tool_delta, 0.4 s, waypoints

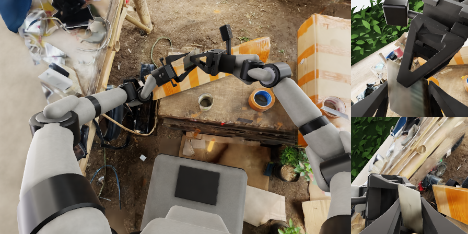R 9 574 349, -92 20 35, 38 70 60, 21. L -6 580 342, 90 -8 42, 41 46 -79, 45. Camera 919, -9 96 25, 100 10 0

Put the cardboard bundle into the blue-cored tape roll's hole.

R500500499500500500479 L500500500500500500539
